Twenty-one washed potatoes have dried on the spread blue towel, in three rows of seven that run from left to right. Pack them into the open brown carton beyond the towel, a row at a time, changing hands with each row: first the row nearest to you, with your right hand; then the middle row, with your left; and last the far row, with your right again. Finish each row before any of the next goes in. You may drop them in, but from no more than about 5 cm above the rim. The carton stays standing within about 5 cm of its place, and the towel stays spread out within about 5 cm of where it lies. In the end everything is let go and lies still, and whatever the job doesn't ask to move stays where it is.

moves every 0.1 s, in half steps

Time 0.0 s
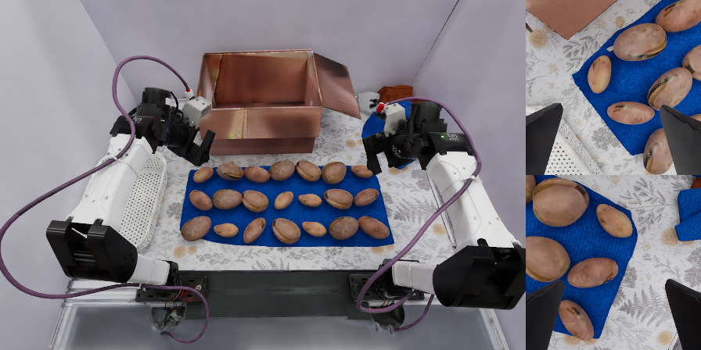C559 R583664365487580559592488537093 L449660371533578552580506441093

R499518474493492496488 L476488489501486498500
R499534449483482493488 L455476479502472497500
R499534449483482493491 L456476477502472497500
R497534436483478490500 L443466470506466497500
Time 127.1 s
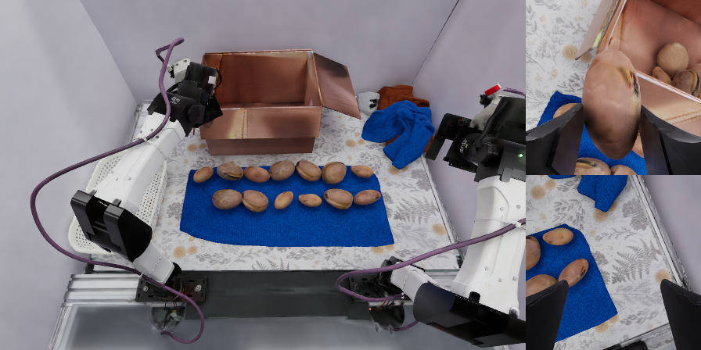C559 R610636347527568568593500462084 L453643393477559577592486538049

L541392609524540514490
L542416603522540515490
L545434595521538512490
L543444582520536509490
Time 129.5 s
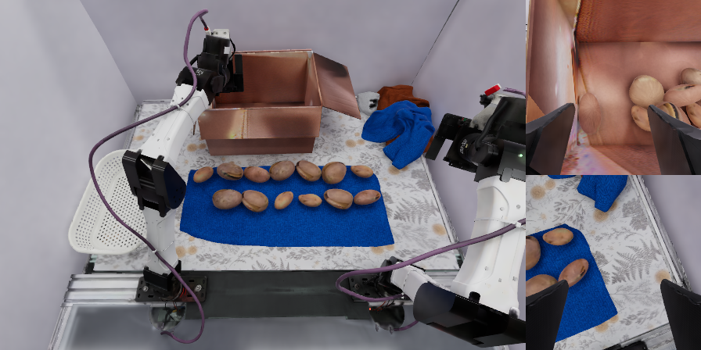C559 R610636347527568568593500462084 L467644424499553585600500501070

L507474500506502497500
L505492496
L501496494
L501496494
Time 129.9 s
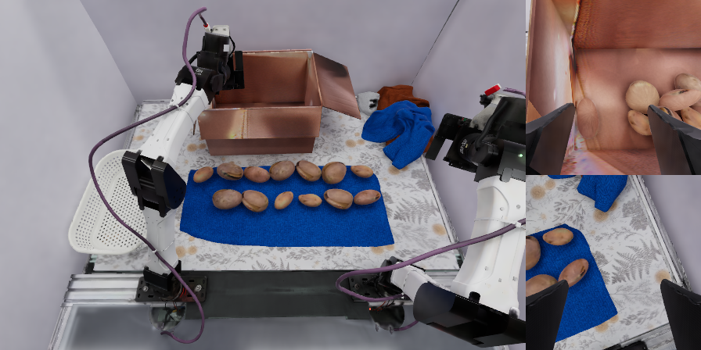C559 R610636347527568568593500462084 L468642425500551586600499500070

L499496495
L499496495
L499498495
L499498495
L499498495
L499498495
L498498496
L498498496
L498498496
L498498496
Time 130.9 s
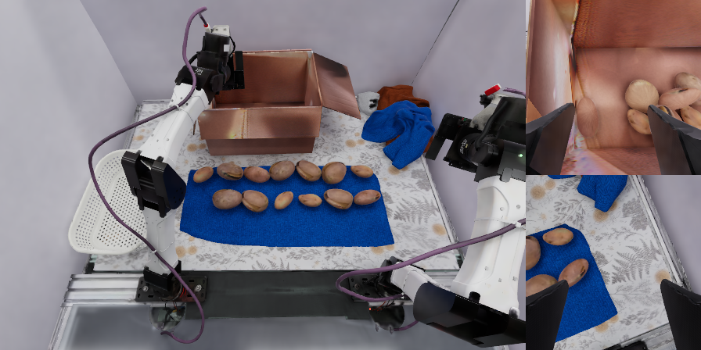C559 R610636347527568568593500462084 L468642424500551586600499500070

hold
hold
hold
L499506502
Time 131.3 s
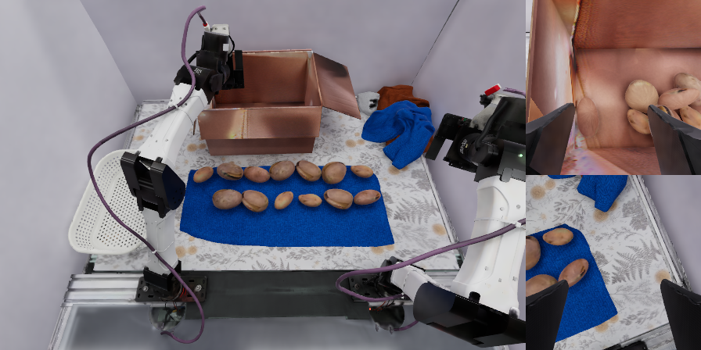C559 R610636347527568568593500462084 L468641424500551586600499500070

L499506502
L499506502
L499506502
L499506502
L499506502
L499506502
L501506503
L500498472495512504523
L501490443491524508523
L498486435490526510517
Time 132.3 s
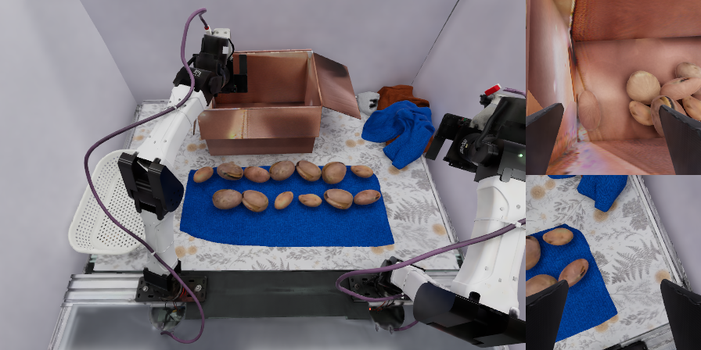C559 R610636347527568568593500462084 L468643420503554584600502495092

L500470419490534510500
L501472413489538512500
L502492420486536513500
L501514418482538515500
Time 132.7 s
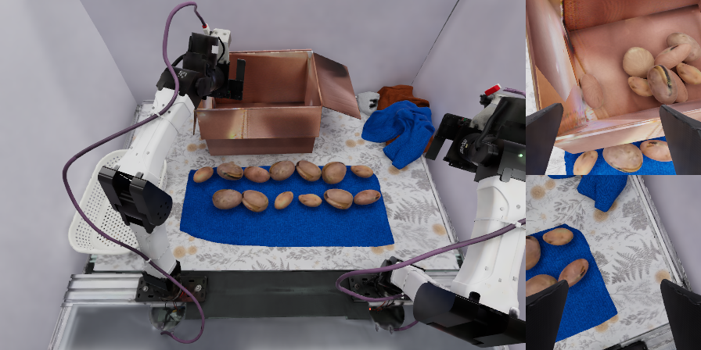C559 R610636347527568568593500462084 L468636408514557581598505480092

L500530415480542519500
L500536431481536517500
L499540430481538517500
L499542430482540515500
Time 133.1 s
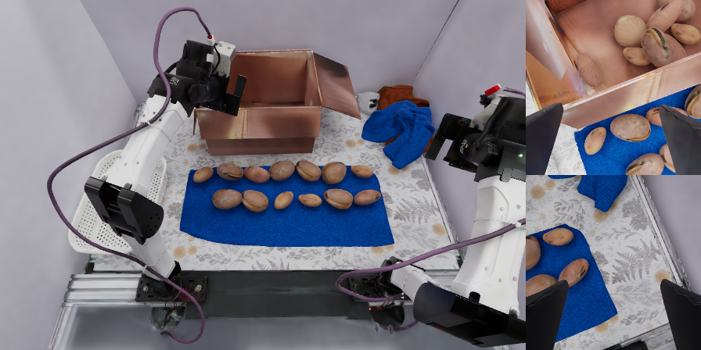C559 R610636347527568568593500462084 L468640397522565573592510463092

L497544441483534513500
L495548437482536515500
L494552439482538515500
L494552446483532513500
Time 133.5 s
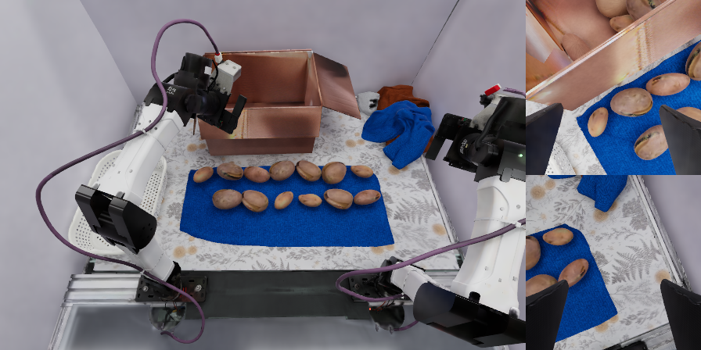C559 R610636347527568568593500462084 L468647388528572563584513448092

L493560443483534513500
L494564441483538513500
L495558449484534512500
L496560447484536512500
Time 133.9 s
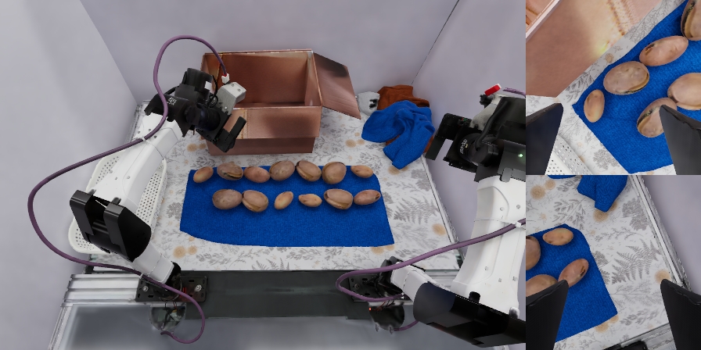C559 R610636347527568568593500462084 L467655379532579553574514434092

L496564447482538511500
L495564449482534511500
L495566444482536511500
L496570442482538511500
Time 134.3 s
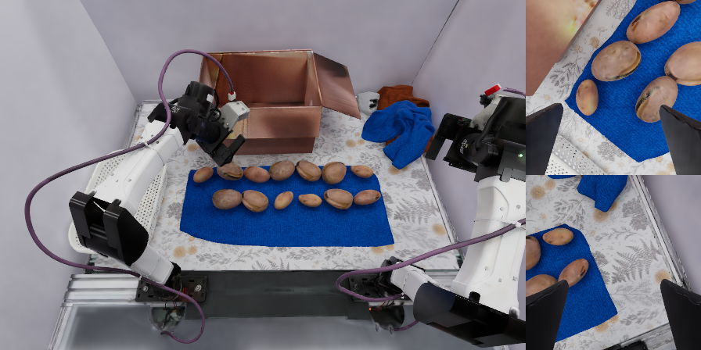C559 R610636347527568568593500462084 L467664372534584542562513423092

L497564445483536509500
L498566443481538510500
L499570442481540510500
L500566444482536508500
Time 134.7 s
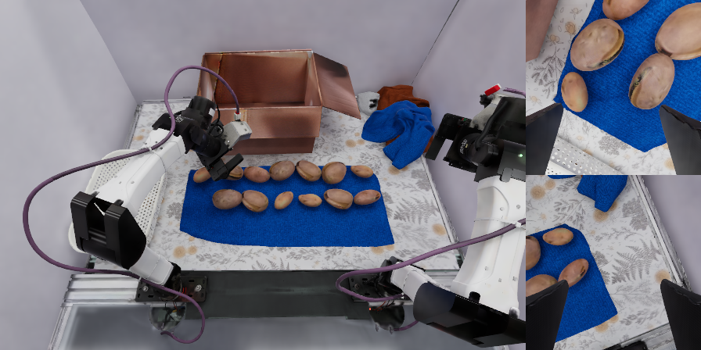C559 R610636347527568568593500462084 L465674365534589530548511413092

L501570443479538509500
L502562448482536508500
L502560448483536506500
L504552454484530504500
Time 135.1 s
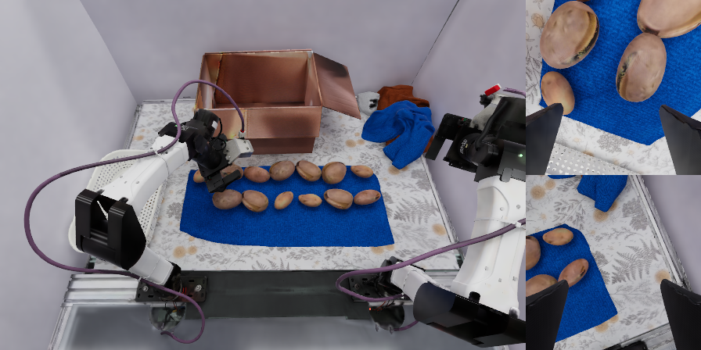C559 R610636347527568568593500462084 L464681360533592521537508407092

L505546459485526503500
L506538466486522501500
L506538466486520501500
L506536469486518501500
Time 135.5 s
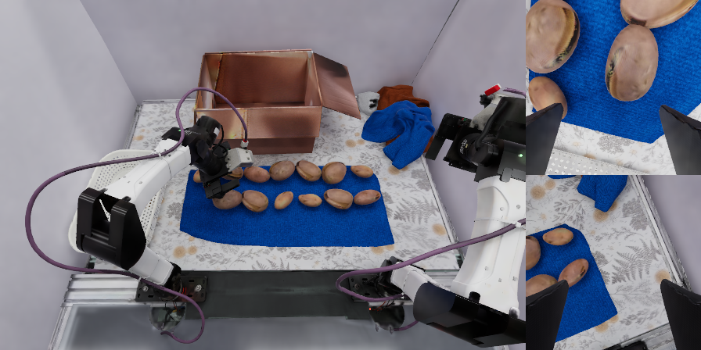C559 R610636347527568568593500462084 L463686356532594514526506404092

L506536469486516501500
L507534472486514501500
L505536471484514500500
L506536473484514500500
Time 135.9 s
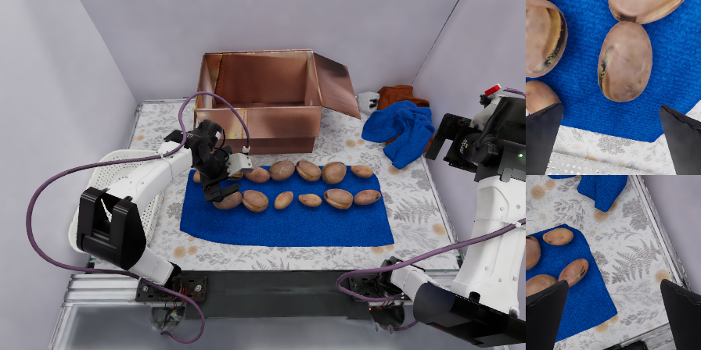C559 R610636347527568568593500462084 L463688354531594512522505403092

L505534475484512500500
L507530476485508498500
L506528478485506498500
L507528479485506498500
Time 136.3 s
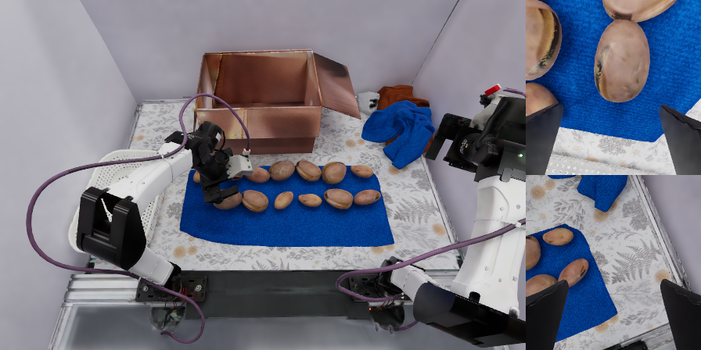C559 R610636347527568568593500462084 L463689353531595510519505402092

L506524481485504498500
L506524481485504498500
L505522482487504499500
L503516483490502501500
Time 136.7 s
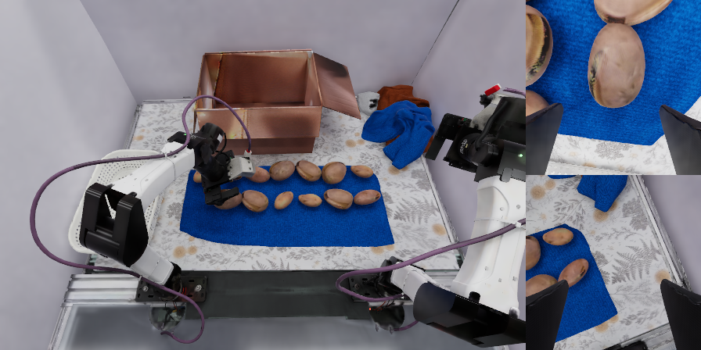C559 R610636347527568568593500462084 L464691352532595506517500402092

L502506489493502500500
L500500493
hold
hold
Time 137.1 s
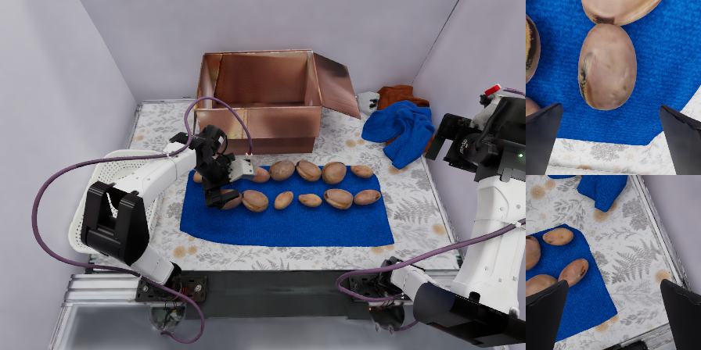C559 R610636347527568568593500462084 L464692350532595503516497401092

L498498503
L500498504
L500498504
L501498505
L500498504
L500498504
L500496504
L501496505
L502496504
L502496504
L501498503
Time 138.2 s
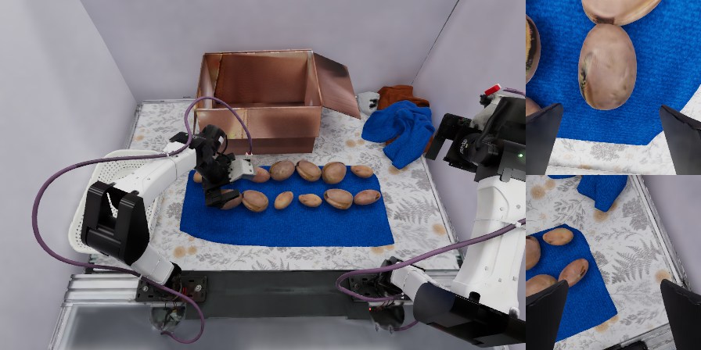C559 R610636347527568568593500462084 L464692350532595503516497401092

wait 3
L502524504
L505546507
L508566507
L508580502
L510574503
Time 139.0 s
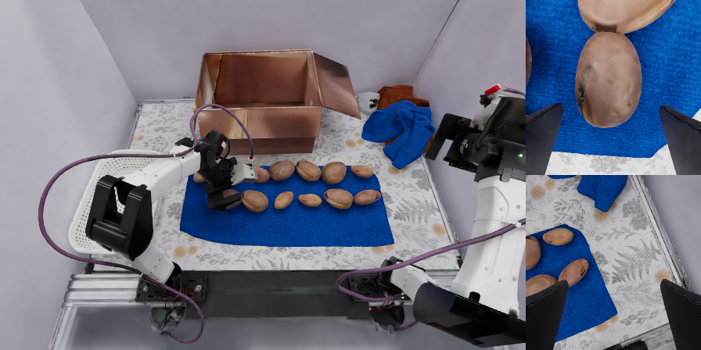C559 R610636347527568568593500462084 L465700351531595501516496401092

L512562507
L509550508505496499500
L507544504505496499500
L503532502
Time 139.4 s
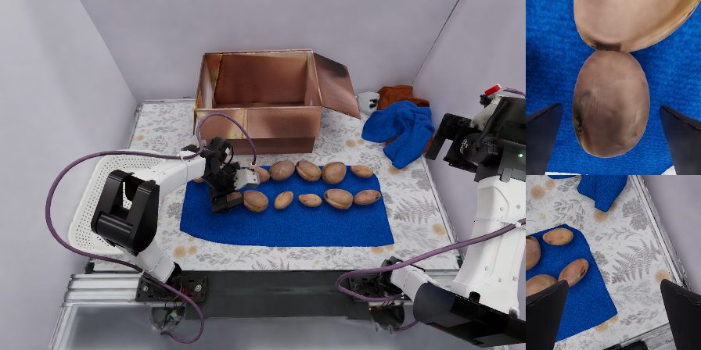C559 R610636347527568568593500462084 L466706352532595503515498401092

L502522501
L500516500
L498514496
L495514493499496502460
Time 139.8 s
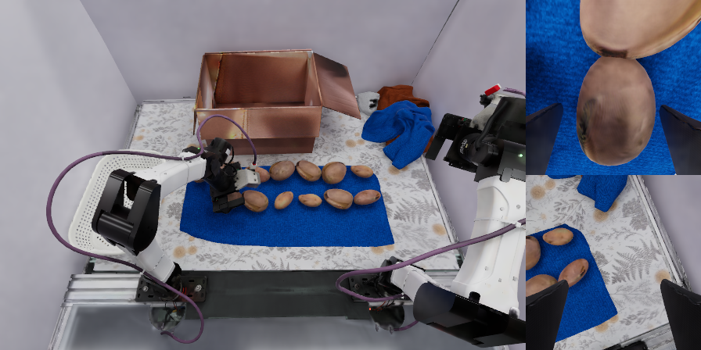C559 R610636347527568568593500462084 L467707352533594504516499401087

L496512491496498502460
L497508494499498502460
L498504499499498502460
L498504499499500502460
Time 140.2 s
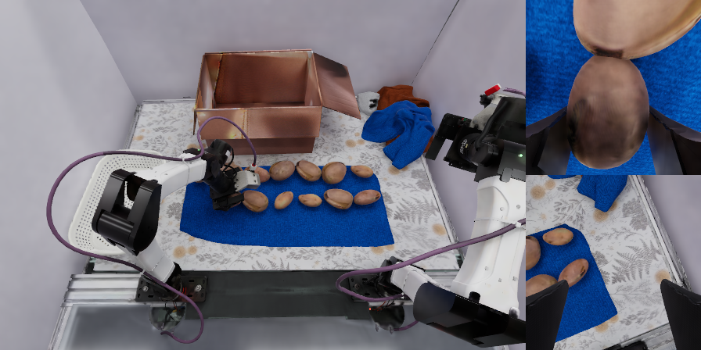C559 R610636347527568568593500462084 L467708352532594504516498401062

L498504499499500502460
L500480504503496499490
L499458509505492496490
L500420523510486490490
L502382536516480484490
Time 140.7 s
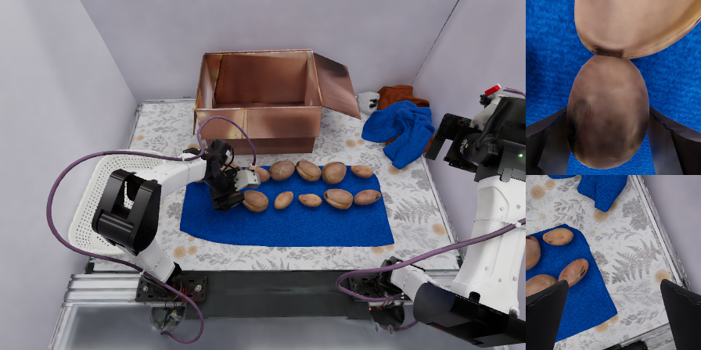C559 R610636347527568568593500462084 L467707351532595504519497402062

L506344554525476477490
L507360552526480478490
L506354554526480475490
L506358550521480475490
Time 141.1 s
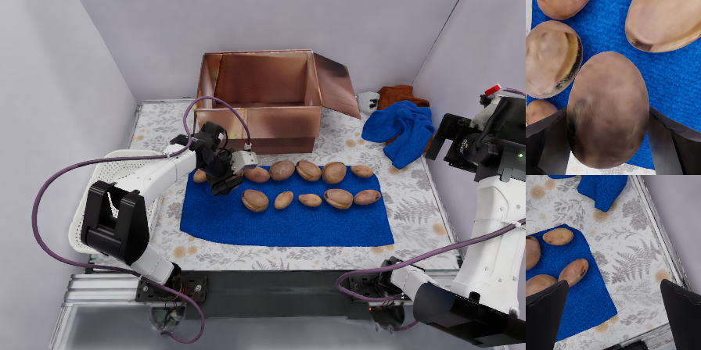C559 R610636347527568568593500462084 L467691360537591518529507405062

L506344561522476473490
L507368552521482475490
L507364552522482473490
L505364551523482472490
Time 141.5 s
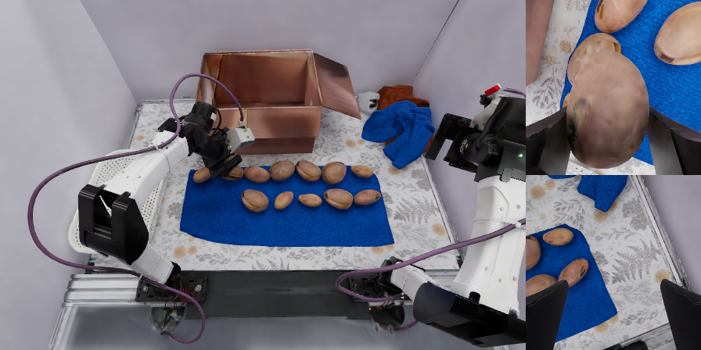C559 R610636347527568568593500462084 L468677368541587529540511409062

L504342569527478469490
L507366560525484473490
L506372561525482473490
L507380564520482472490
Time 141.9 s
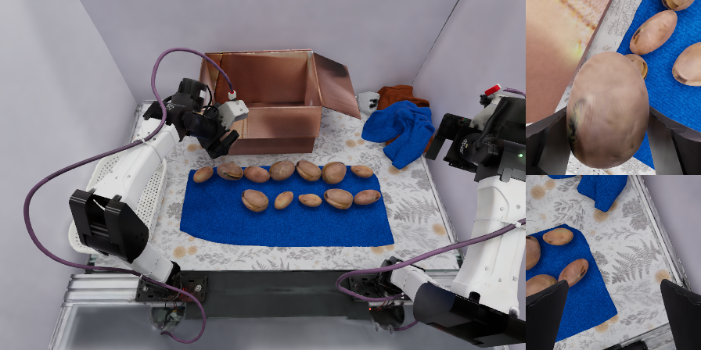C559 R610636347527568568593500462084 L468661378545579542550517415062

L505362584525478468490
L503344603533476466490
L500342604537474464490
L501352611535472463490
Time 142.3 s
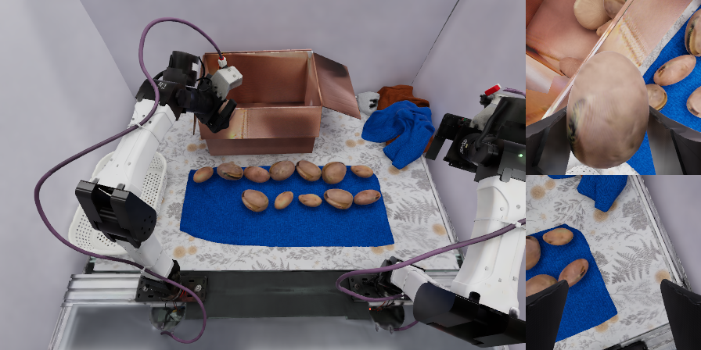C559 R610636347527568568593500462084 L468646392546569555563518425062

L502360621536472461490
L501386595531480470490
L499412590529480470490
L500426585527480474490
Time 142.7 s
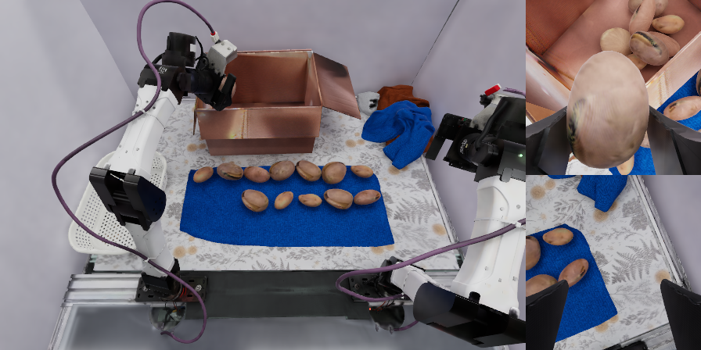C559 R610636347527568568593500462084 L469640406547561564574513434062

L499424590529478473490
L500440592526478475490
L495456580522478478490
L493458568520480481490
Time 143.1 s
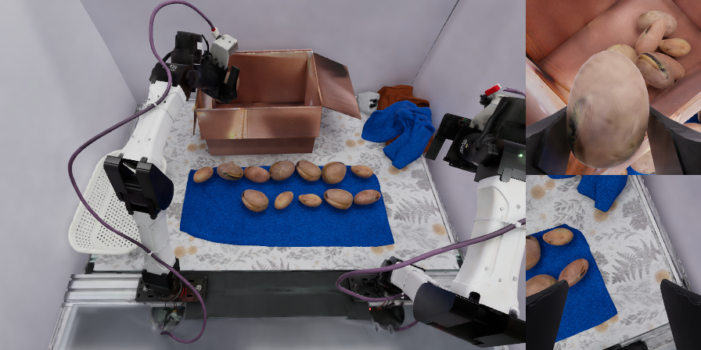C559 R610636347527568568593500462084 L471644415546559567580506440062

L491450555522484485490
L491442548524486486490
L492436542526488487490
L491436539527490490490
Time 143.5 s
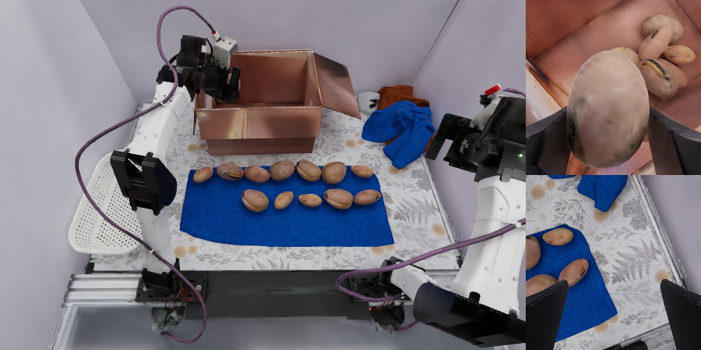C559 R610636347527568568593500462084 L472649420544559568584501445062

L492442537524492491490
L493450533523492492490
L494456531520494493490
L494456531520494493490
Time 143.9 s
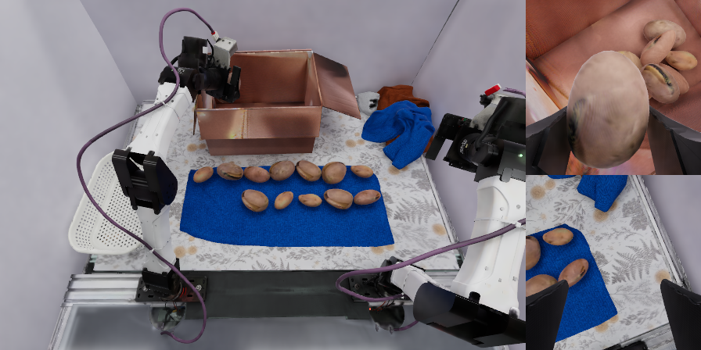C559 R610636347527568568593500462084 L472650421543559569585500448062

L494454531520494493490
L495450529520496493490
L494446527522496494523
L493440524524498495523
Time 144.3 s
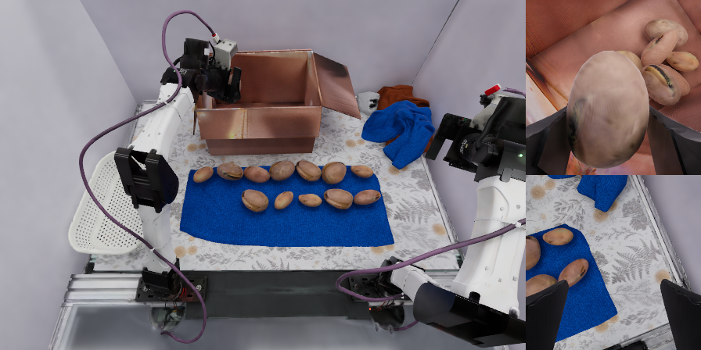C559 R610636347527568568593500462084 L472652423542559569586499449072

L494436522524498495522
L491442516520498498500
L491448511517498498500
L491450508515498497500
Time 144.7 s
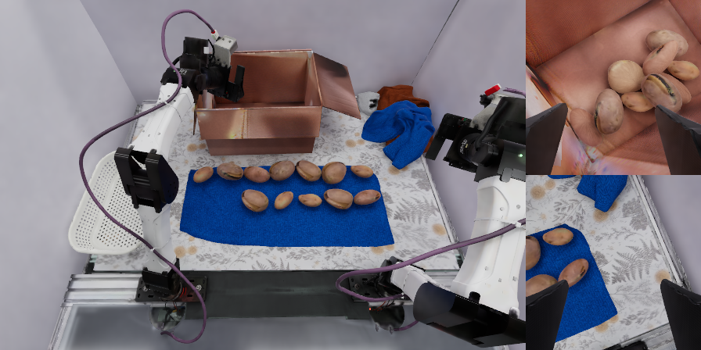C559 R610636347527568568593500462084 L472650424543555571586500449084

L490454506513498498500
L490460501510498499500
L492466498507498500500
L496478495
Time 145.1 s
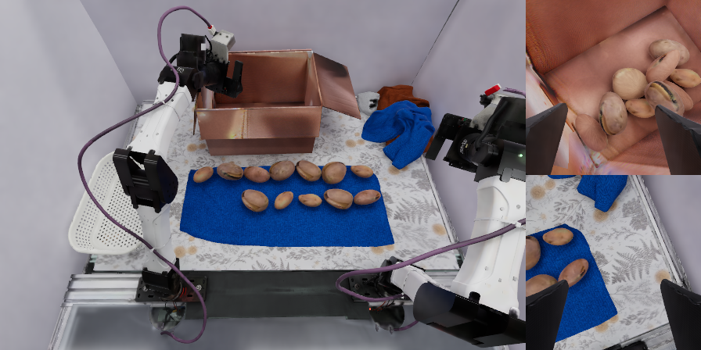C559 R610636347527568568593500462084 L471646426543552574586501450084

L499486495
L499492495
hold
L501504498
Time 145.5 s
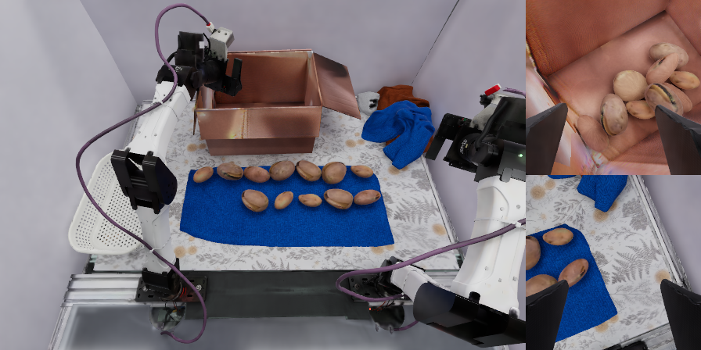C559 R610636347527568568593500462084 L471644425542550575586502450084

L501506498
L501508498
L501510498
L501510498
L501510498
L501510498
L501508498
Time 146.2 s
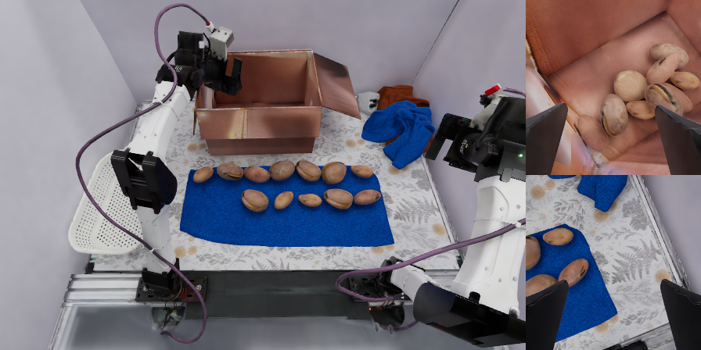C559 R610636347527568568593500462084 L471644425542550575587502450084

L501508498
L501508498
L500506500
L502506501
L502506501
L502506501
L502504501
L500504500
L502504501
L502504501
L502504501
L506492473500510504509
